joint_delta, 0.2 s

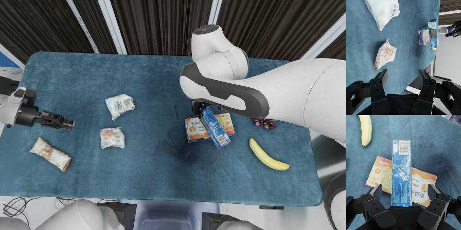R joints -40 23 61 -121 -24 108 136, 451 -127 164, -32 -20 -93, -56 83 1, 79. L joints 46 12 0 -132 -37 95 21, 344 398 168, 1 -84 -54, 1 -54 84, 53. Camera 145 -21 868, 37 5 -93, 11 -99 -1

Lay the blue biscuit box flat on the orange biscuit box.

R486460516518529460475499 L500500500500500500500501
